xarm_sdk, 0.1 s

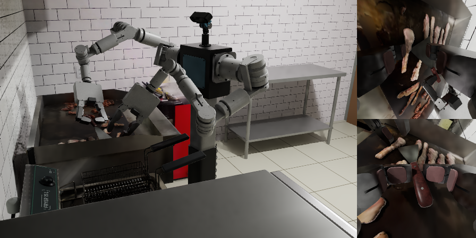R 697 -78 410, 23 71 -66, 97 -9 23, 0. L 632 56 406, 60 -23 -77, 72 -26 64, 71. Base. Camera 1293 1547 1069, -54 -77 -34, -81 58 0
right.set_servo_cartesian([697.3, -78.0, 409.7, 160.6, -45.2, 98.9])
right.set_gripper_position(0)
left.set_servo_cartesian([632.1, 56.0, 406.2, 140.0, 0.4, 69.8])
left.set_gripper_position(590)
base.move(0.0, 0.0, 0.0)

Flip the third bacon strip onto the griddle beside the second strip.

right.set_servo_cartesian([690.6, -78.2, 397.8, 166.1, -48.8, 93.5])
left.set_servo_cartesian([632.7, 57.7, 406.9, 140.0, 0.2, 70.0])
left.set_gripper_position(589)
